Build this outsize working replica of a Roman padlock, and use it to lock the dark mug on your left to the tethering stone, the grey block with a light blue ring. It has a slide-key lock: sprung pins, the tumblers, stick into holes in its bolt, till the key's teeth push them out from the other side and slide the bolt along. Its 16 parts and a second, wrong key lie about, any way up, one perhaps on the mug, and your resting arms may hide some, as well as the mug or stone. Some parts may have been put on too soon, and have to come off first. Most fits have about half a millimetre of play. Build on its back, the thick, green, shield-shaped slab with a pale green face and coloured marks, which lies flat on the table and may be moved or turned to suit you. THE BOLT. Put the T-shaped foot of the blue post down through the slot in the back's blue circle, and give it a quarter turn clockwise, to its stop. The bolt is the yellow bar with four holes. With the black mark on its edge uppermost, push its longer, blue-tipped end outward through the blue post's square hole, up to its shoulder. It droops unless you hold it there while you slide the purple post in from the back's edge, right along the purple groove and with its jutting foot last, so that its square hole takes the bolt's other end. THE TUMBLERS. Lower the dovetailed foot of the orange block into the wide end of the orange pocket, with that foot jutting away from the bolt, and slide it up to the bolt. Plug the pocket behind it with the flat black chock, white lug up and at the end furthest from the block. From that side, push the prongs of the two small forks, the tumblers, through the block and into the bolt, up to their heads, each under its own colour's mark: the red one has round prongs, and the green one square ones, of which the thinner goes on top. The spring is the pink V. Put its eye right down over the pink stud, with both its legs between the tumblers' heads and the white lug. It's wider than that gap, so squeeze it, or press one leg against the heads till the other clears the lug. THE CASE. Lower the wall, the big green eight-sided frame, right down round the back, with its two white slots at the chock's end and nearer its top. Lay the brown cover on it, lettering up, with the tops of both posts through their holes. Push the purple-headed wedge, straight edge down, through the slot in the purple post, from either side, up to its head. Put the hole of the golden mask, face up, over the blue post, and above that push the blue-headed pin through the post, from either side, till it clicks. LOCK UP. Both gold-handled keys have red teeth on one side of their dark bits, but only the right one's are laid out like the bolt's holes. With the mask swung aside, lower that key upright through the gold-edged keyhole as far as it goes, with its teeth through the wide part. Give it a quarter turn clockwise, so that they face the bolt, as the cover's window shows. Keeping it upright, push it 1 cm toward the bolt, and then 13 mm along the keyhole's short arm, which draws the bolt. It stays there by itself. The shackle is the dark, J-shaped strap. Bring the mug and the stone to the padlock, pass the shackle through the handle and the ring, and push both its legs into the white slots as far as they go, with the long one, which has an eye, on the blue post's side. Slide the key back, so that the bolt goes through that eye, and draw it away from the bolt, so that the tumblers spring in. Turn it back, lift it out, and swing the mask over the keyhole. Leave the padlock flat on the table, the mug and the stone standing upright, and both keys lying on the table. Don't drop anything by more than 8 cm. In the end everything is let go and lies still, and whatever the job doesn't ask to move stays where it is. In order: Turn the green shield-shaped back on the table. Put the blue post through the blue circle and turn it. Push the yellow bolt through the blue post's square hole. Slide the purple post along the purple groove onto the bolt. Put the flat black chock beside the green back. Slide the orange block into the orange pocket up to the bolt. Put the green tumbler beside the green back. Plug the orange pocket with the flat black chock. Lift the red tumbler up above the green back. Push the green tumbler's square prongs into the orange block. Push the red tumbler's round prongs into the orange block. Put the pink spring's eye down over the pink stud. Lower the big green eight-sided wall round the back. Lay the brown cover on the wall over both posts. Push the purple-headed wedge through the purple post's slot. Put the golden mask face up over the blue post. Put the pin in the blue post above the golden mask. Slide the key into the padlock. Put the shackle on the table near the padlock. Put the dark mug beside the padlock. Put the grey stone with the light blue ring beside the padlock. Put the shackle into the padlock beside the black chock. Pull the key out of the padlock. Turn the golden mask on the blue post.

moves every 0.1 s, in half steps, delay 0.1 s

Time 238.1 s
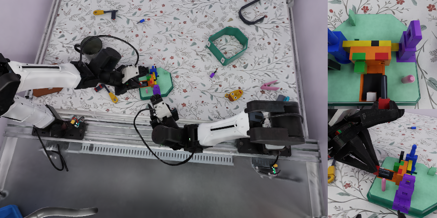C571 R488692324455533583587497549035 L473703346568573511517499401010

L517498509
L517498511
L515494511
L513490511
